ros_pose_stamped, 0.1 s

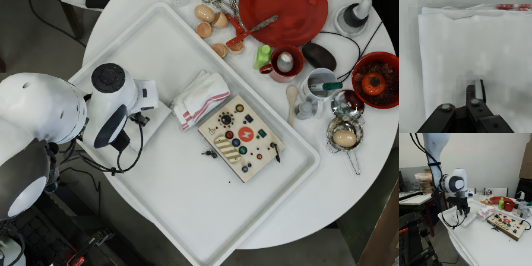R 480 62 41, -2 -1 -100, -10 99 -1, 48. Camera 417 -254 1312, 12 12 -99, 70 -72 0
pose: {position: {x: 0.4800, y: 0.0623, z: 0.0413}, orientation: {x: 0.052, y: -0.999, z: 0.004, w: 0.011}}
gripper: {position: 0.0484}

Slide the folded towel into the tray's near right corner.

pose: {position: {x: 0.4835, y: 0.0636, z: 0.0256}, orientation: {x: 0.048, y: -0.999, z: 0.000, w: 0.003}}
gripper: {position: 0.0478}
